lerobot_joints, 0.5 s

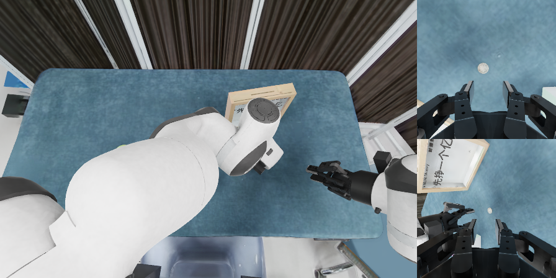R joints 0 -20 -23 -158 53 136 -73, 409 -295 218, 38 55 -74, -42 -61 -67, 28. L joints -33 23 -4 -119 0 142 46, 467 -107 99, -2 -2 -100, -78 62 0, 42. Camera 222 -7 835, 39 3 -92, 10 -99 1
{"right_j1.pos": 0.3, "right_j2.pos": -20.2, "right_j3.pos": -23.2, "right_j4.pos": -158.2, "right_j5.pos": 52.5, "right_j6.pos": 136.5, "right_j7.pos": -72.9, "right_grip.pos": 33, "left_j1.pos": -33.3, "left_j2.pos": 22.9, "left_j3.pos": -3.8, "left_j4.pos": -119.2, "left_j5.pos": 0.1, "left_j6.pos": 142.0, "left_j7.pos": 46.5, "left_grip.pos": 49}

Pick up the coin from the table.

{"right_j1.pos": 0.4, "right_j2.pos": -21.5, "right_j3.pos": -23.9, "right_j4.pos": -159.1, "right_j5.pos": 55.1, "right_j6.pos": 135.4, "right_j7.pos": -74.4, "right_grip.pos": 33, "left_j1.pos": -35.6, "left_j2.pos": 33.8, "left_j3.pos": -2.2, "left_j4.pos": -114.4, "left_j5.pos": 2.4, "left_j6.pos": 148.1, "left_j7.pos": 44.0, "left_grip.pos": 50}
